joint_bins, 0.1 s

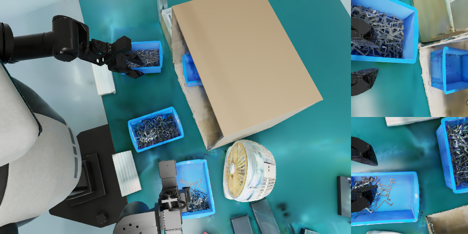R joints -13 -49 46 -137 45 73 83, 313 -198 108, 12 15 -98, 98 -19 9, 39. L joints 36 28 14 -133 27 55 0, 322 331 47, 62 -7 -79, -19 -98 -6, 40. Camera 321 -160 952, 8 25 -96, 95 -31 0

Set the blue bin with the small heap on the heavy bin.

128 128 128 128 128 128 128 106 127 129 127 129 127 128 128 0
